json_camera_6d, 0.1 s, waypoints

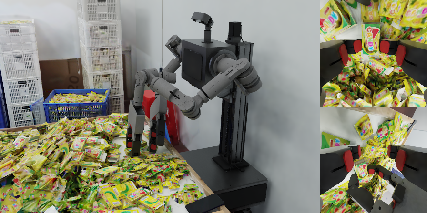R -23 222 1788, -5 90 -44, 33 -40 -86, 106. L -155 259 1786, -14 91 40, 22 42 -88, 24. Camera 883, 0 -94 -34
{"right": {"position": [-0.023, 0.222, 1.788], "rotation": [0.944, 0.184, 0.273, 0.326, -0.403, -0.855], "gripper": 0.106}, "left": {"position": [-0.155, 0.259, 1.786], "rotation": [0.965, 0.029, 0.260, 0.224, 0.424, -0.877], "gripper": 0.024}}

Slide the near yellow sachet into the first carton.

{"right": {"position": [-0.038, 0.223, 1.785], "rotation": [0.945, 0.184, 0.272, 0.325, -0.403, -0.855], "gripper": 0.106}, "left": {"position": [-0.155, 0.259, 1.786], "rotation": [0.965, 0.029, 0.259, 0.223, 0.427, -0.876], "gripper": 0.014}}
